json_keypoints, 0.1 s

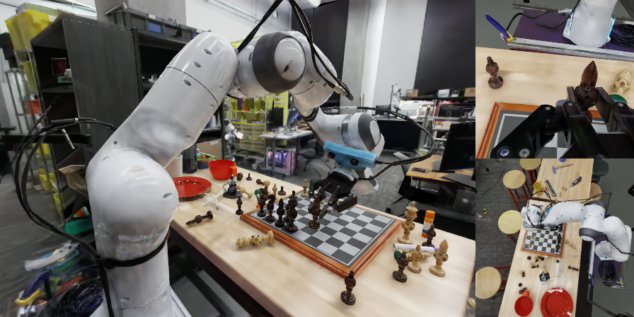R 423 -109 111, -89 3 -45, -2 99 10, 25. Camera -97 -389 391, 64 73 -24, 75 -66 0
{"arm": {"points": [530.1, -112.1, 165.7, 423.7, -131.1, 108.9, 422.8, -86.3, 113.4]}}

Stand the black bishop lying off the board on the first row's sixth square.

{"arm": {"points": [537.9, -108.5, 136.1, 427.7, -117.5, 88.5, 427.7, -97.5, 88.8]}}
